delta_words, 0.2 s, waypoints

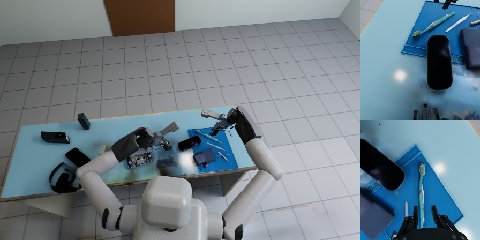R 222 1157 640, -30 94 15, 44 0 90, 26. L -43 1196 565, 44 87 24, 47 1 -88, 31. Camera 1244, 2 85 53, 100 -2 0

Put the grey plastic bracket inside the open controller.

R right 0 tipaway 0 open 1 L right 3 down 12 away 1 ccw 2 close 1
